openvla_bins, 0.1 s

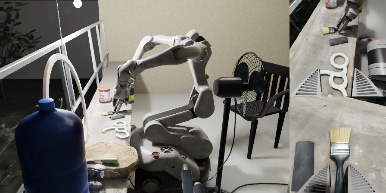R -239 120 2164, -39 91 16, -36 -31 88, 40. L -171 56 1798, -14 59 80, 97 -8 23, 76. Camera 877, 0 -94 -34

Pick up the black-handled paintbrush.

128 128 128 128 128 128 84 128 128 128 128 128 128 165
